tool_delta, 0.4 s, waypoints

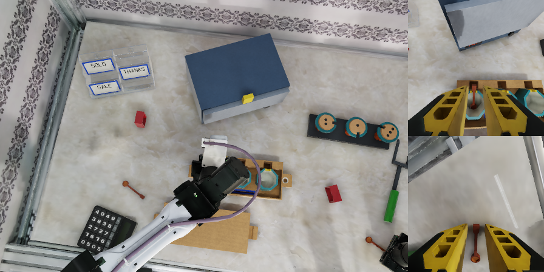R 510 933 -99, 14 98 -10, -59 0 -81, 26. L 30 842 149, 12 78 61, 99 -7 -11, 21. Camera 946, 0 97 24, 100 0 0

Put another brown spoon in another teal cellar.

R500500500500500500474 L500500500500500500501
